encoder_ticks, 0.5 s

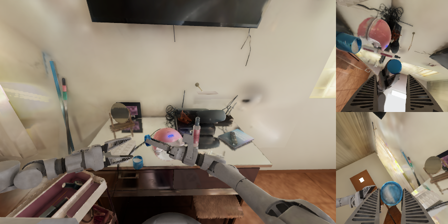R joints -64 -14 -27 -59 49 -8 62, 313 113 187, 30 93 19, 82 -15 -56, 57. L joints 78 63 21 -69 -146 70 -14, 255 207 190, 50 -86 -10, 29 5 96, 79. Base. Camera -237 25 626, 89 0 -45, 0 -100 0
1320,1888,1742,1373,2601,1955,2757,57,2940,2765,2287,1268,389,2840,1894,79,0,0,2048

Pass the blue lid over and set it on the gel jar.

1333,1917,1744,1427,2609,1985,2790,46,2897,2749,2360,1282,292,2817,1935,80,0,0,2048
